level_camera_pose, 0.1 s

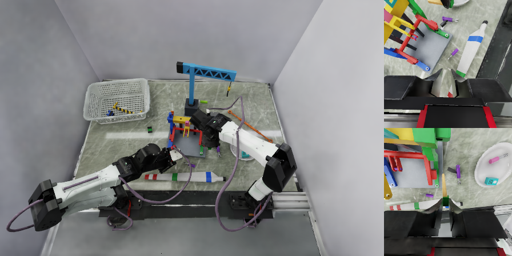R 104 815 384, 9 93 35, 99 -7 -8, 15. L -66 834 310, 73 56 40, 39 14 -91, 25. Camera 952, 2 86 50, 100 -2 0
R526704346509593535599493492015 L483709327573556540539514409025

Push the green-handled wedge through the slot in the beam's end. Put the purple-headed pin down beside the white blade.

R525700354507590542599497490000 L482702331576540551552510415024
